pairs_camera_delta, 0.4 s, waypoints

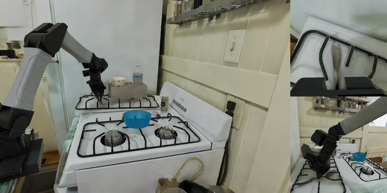R -272 18 913, -16 66 73, 85 -29 45, 6. Camera 367, 4 -95 -31

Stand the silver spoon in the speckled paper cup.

position x=-7 y=-38 z=+13 rotation rx=+14.0 ry=-4.6 rz=+6.1 grip=-6
